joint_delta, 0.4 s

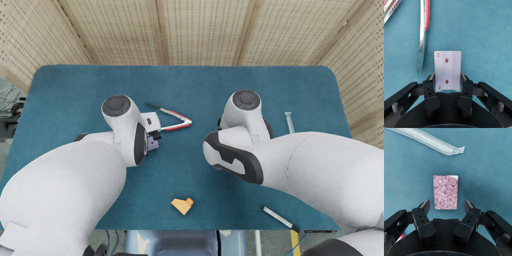R joints 2 23 10 -129 -8 150 41, 523 -125 44, -2 0 -100, -92 -39 2, 72. L joints -41 20 32 -138 -24 153 32, 486 192 49, 0 0 -100, -92 -40 0, 49. Camera 248 2 856, 37 1 -93, 6 -100 2

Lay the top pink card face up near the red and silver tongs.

R515505488499498515504501 L530532469510472520531501
